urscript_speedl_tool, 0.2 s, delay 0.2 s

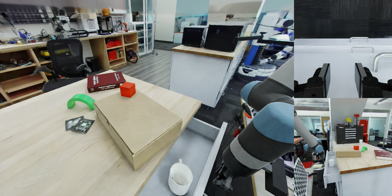R 235 448 186, -9 99 7, -62 0 -78, 28. Camera 390, -1 56 83, 100 2 0

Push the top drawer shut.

speedl(in_tool([-0.051, 0.000, 0.005, -0.01, -0.07, 0.00]), a=5)
rq_move(171)
